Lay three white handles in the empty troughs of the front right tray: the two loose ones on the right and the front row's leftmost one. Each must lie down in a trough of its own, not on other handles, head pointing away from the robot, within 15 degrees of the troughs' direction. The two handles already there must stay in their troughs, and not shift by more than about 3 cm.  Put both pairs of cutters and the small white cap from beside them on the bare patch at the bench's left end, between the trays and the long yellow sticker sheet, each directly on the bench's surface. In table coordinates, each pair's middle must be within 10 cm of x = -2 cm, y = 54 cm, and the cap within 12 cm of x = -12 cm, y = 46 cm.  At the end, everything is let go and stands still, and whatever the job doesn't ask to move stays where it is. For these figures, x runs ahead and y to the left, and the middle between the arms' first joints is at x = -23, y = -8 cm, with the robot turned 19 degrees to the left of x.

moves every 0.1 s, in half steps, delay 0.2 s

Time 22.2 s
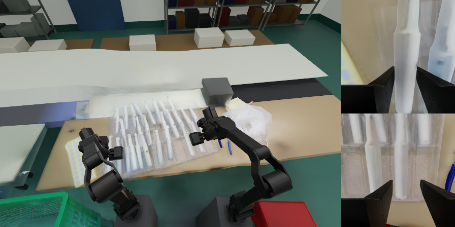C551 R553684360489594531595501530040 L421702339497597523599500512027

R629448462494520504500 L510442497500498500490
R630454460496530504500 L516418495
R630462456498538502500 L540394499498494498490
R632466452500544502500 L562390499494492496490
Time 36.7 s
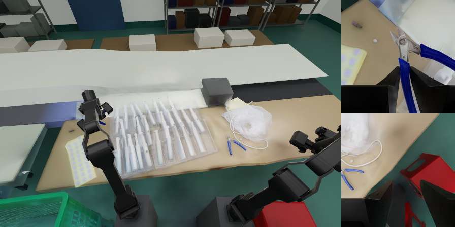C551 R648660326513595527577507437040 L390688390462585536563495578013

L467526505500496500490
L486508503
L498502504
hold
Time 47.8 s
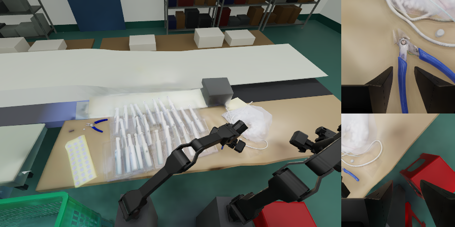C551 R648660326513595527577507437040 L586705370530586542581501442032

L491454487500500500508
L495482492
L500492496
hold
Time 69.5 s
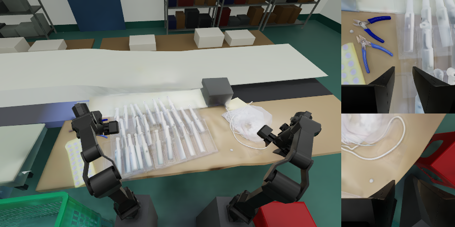C551 R629671337505598520567511427035 L423676364494588548599500512026

R586448451505484484500 L645500493500536500500
R557464468503488488500 L645498493500540500500
R536478481503492492500 L647500492498542500500
R515492493 L647502492498542500505
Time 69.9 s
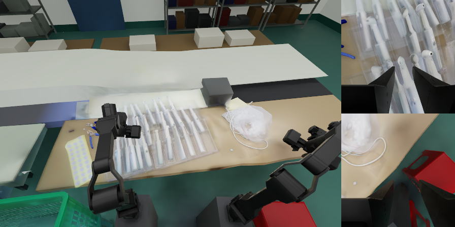C551 R646660327513596526576507436036 L453676362507588547599500486026

R506498498 L645500491500542500505
L645500491500542500500
L647498494500542500500
L647496496502538500500
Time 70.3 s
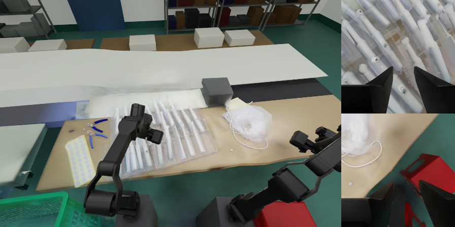C551 R648659326514595527577507436036 L482677360520588542590500457031

L645498493502536500500
L645496493500534500500
L645498491500532500500
L647498492500528500500
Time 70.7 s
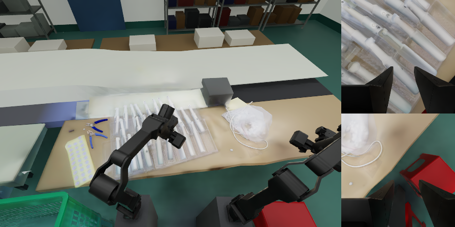C551 R648660326513595527577507436036 L511677358530589535576500435031

L647498492500524500500
L645498493502522498505
L643502493502520498505
L643512493500518500500
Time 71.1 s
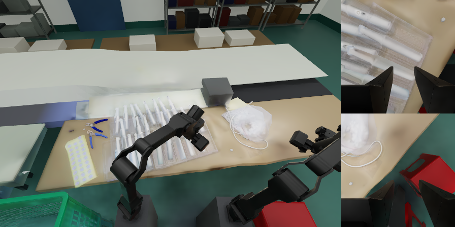C551 R648660326513595527577507437036 L541678356536589529563500422032

L643520493500514500500
L639536495500512500500
L635546495500510498500
L615550495500508498500
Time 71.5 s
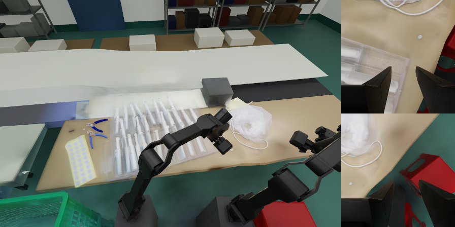C551 R648660326513595527577507437036 L569683355538589525554500416036

L599550496500506498500
L566534497502504500500
L542520497
L518506499
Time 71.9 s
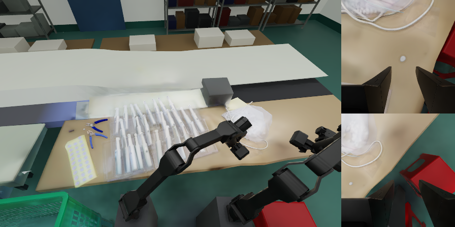C551 R648660326513595527577507437036 L587693354539589523550500413036

L506498502
hold
hold
hold
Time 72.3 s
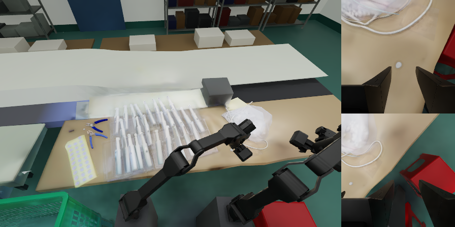C551 R648659326513595527577507437036 L590695354539589523550501413036

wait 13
L502514502
L503524508
L505544510498500500492
L505554514498498500492
L505546510
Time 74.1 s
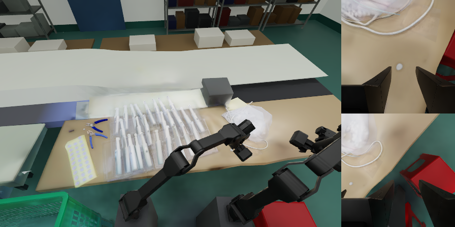C551 R648659326513595527577507437036 L591698355540589524550501413033

L504534506
L502528504
L502526502
L502526500
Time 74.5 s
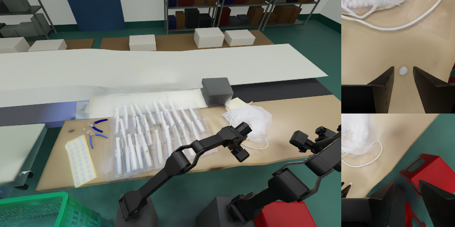C551 R648659326513595527577507437036 L592706357540589524551500414028

L502522502
L500516500
L498508500
hold
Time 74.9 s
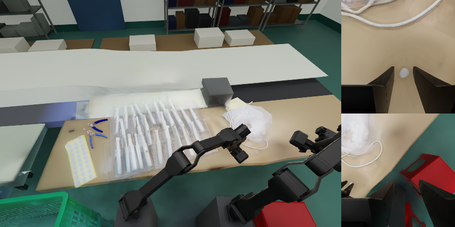C551 R648659326513595527577507437036 L592710357540589524551500414028

hold
hold
L500504498
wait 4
L500500500500500500472
L500500500500500500472
L500502498500500500486
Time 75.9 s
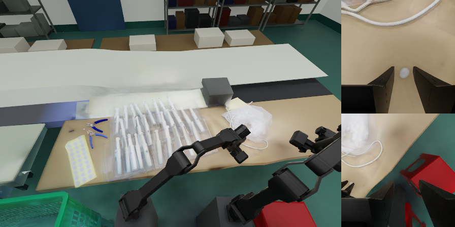C551 R648660326513595527577507437036 L592710357540589524551501414014

L500500500500500500489
L498500502500500502489
L500500500500500500489
hold
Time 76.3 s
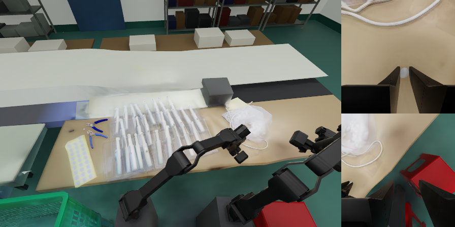C551 R648660326513595527577507437036 L592710357539589524551500414011

hold
hold
hold
hold
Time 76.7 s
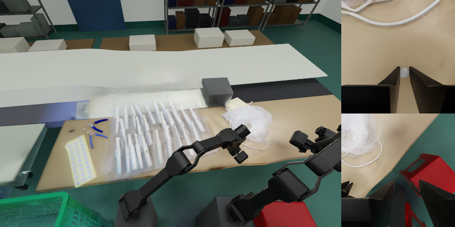C551 R648660326513595527577507437036 L592710357540589524551500414011

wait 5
L496488500
L492472497
L483438493502500498490
L477408492
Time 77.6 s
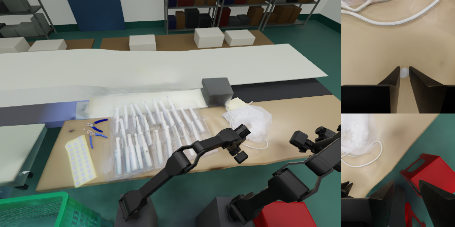C551 R648660326513595527577507437036 L591709357539589524551500414011

L459384491502500496490
L447370488502500494490
L413394487502496498490
L389418489500494500490
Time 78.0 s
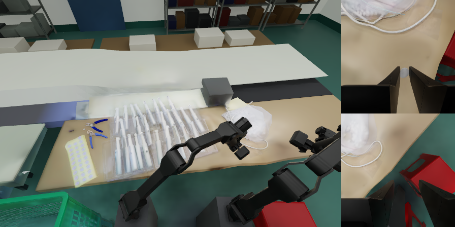C551 R648660326513595527577507437036 L584687355542587525551500414011

L366464491498492502490
L358486493498490502490
L356502493498488502490
L356504495496486502490
